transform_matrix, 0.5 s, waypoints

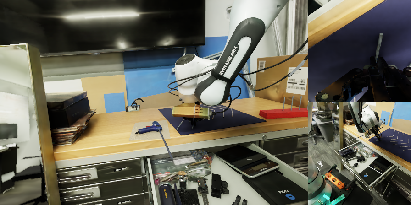R 667 -38 20, 36 -33 -88, 67 74 0, 6. Camera 73 357 298, 92 -31 -23, -33 -94 -7
matrix: -0.651 0.671 0.355 0.667 0.586 0.741 -0.327 -0.038 -0.483 -0.005 -0.876 0.020; gripper: 0.006

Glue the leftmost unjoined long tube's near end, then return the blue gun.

matrix: -0.643 0.678 0.356 0.666 0.592 0.735 -0.331 -0.035 -0.486 -0.002 -0.874 0.036; gripper: 0.013
